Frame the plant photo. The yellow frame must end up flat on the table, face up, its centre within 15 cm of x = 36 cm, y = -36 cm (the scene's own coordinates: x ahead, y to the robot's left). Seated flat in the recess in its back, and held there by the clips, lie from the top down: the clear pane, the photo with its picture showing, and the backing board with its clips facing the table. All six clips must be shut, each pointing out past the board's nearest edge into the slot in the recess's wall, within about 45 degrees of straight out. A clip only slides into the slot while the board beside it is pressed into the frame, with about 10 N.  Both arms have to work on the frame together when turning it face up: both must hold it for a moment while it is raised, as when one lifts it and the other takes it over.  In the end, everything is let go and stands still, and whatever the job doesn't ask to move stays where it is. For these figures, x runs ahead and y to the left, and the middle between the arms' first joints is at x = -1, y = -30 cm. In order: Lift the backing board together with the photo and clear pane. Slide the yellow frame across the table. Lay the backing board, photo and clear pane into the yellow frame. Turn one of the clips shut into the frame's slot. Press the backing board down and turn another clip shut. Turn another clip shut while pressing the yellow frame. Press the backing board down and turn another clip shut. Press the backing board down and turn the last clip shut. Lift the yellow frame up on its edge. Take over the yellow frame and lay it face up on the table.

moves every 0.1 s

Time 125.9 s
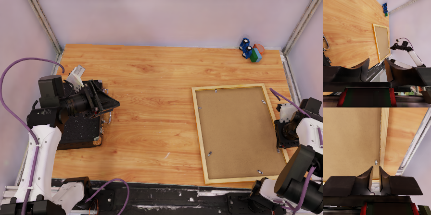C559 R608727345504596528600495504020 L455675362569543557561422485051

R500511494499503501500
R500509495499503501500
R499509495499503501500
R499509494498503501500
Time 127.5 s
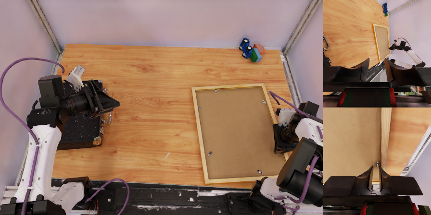C559 R607733343502598522600498499020 L455675362569543557561422485051

R499503502498500502500
R499503502498500502500
R499502502
R500500500500500500500
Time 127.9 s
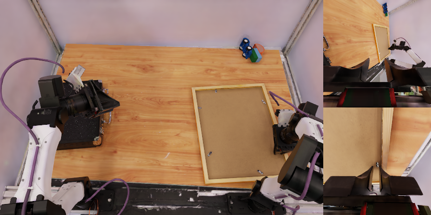C559 R607734342501598520600500499020 L455675362569543557561422485051

hold
R500499500
R500498500
R500497500
R500496500
R499495500
R499494500
R499493500
R500493500
R501493502500500500487
R503492503501500500487
R503493504501499500491
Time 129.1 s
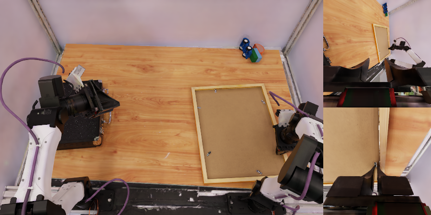C559 R608734342502598520600498498008 L455675362569543557561422485051

R501494504
R500496501500499502500
R498498499498499503500
R496501495496506504500
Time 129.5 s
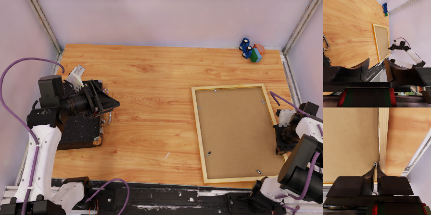C559 R608734342501598520600499498008 L455675362569543557561422485051

R494504491494513504500
R495504491495520504500
R495504491495524503500
R495504491495526503500
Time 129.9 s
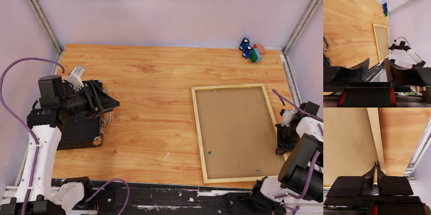C559 R608734342504598519598500481008 L455675362569543557561422485051

R495504490495526503500
R496504490495527502500
R496504490495527502500
R495504490495528502500
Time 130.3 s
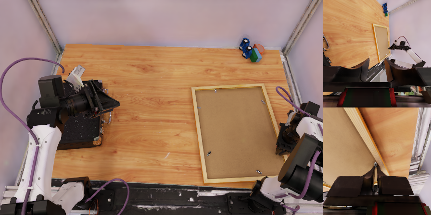C559 R608734342508598517591500458008 L455675362569543557561422485051

R495504490495528503500
R495504490496528503500
R495504490496527502500
R495504490495527502500
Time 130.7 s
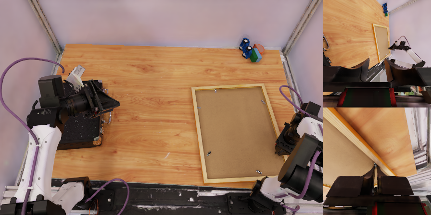C559 R608734342512598515578500437008 L455675362569543557561422485051

R495504490495527502500
R495504490495528502500
R495504490495529502500
R495504490495529502500
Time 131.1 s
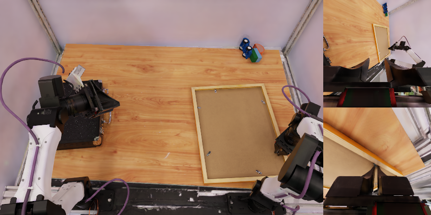C559 R608734342516598512561500420008 L455675362569543557561422485051

R496504490495530502500
R496504491495530502500
R496504491495530502500
R496504491495530502500
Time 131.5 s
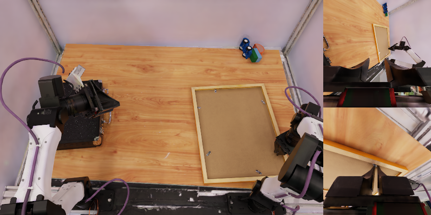C559 R608734342518598507538500407008 L455675362569543557561422485051

R496503491495529501500
R496503491495528501500
R497503491495528501500
R497503491495521502500
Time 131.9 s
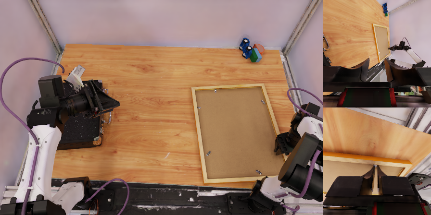C559 R609734341520598502513500401008 L455675362569543557561422485051

R497503491495513502500
R499499497498507501507
R502495502500504499507
R505491505501502498506
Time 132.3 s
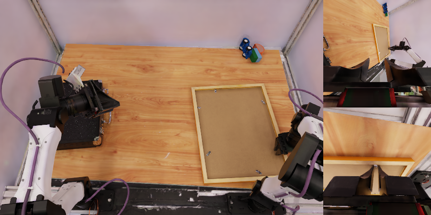C559 R609734342520598502505501400014 L455675362569543557561422485051

R506488507502501497500
R506483506502500497500
R506479506502500497500
R503475502502500497500
